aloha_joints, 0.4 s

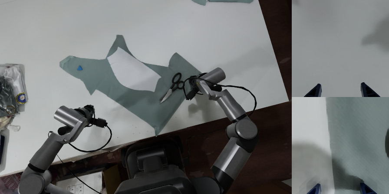R joints -61 -67 61 -68 96 -74 -21, 435 -394 14, 0 0 -100, 80 59 0, 39. L joints -90 71 -88 -94 -82 -72 -10, 409 254 97, 0 0 -100, -85 53 0, 39. Camera 380 -63 1098, 6 -1 -100, -25 -97 0
[-1.573, 1.234, -1.540, -1.635, -1.439, -1.263, -0.172, 0.38, -1.056, -1.164, 1.057, -1.188, 1.673, -1.288, -0.374, 0.38]

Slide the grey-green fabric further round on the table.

[-1.573, 1.234, -1.540, -1.635, -1.439, -1.263, -0.172, 0.39, -1.053, -1.164, 1.059, -1.190, 1.674, -1.283, -0.372, 0.00]
